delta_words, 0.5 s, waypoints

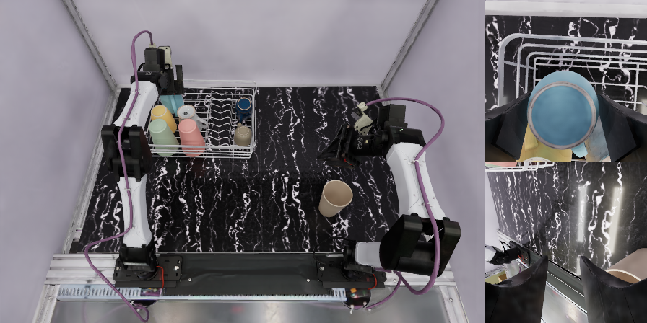R 236 745 445, -63 66 41, 72 69 1, 37. L -275 816 783, -3 68 73, 100 0 3, 75. Camera 952, -1 86 50, 100 1 0

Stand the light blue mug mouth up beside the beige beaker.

R left 21 up 4 away 17 tipleft 8 open 1 L right 7 up 89 near 5 tipaway 5 tipright 4 close 40
